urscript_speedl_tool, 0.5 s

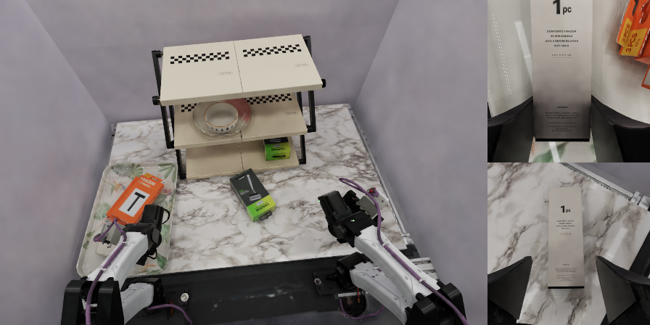R 363 871 358, 69 51 52, 61 0 -79, 75. L -387 938 268, -69 72 9, 10 -3 99, 56. Camera 962, -2 83 55, 100 2 0

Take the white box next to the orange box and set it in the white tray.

speedl(in_tool([0.000, 0.000, 0.000, 0.00, -0.01, 0.00]), a=5) # right
rq_move(24) # right
speedl(in_tool([0.000, 0.003, 0.000, 0.00, 0.00, -0.02]), a=5) # left
rq_move(115) # left
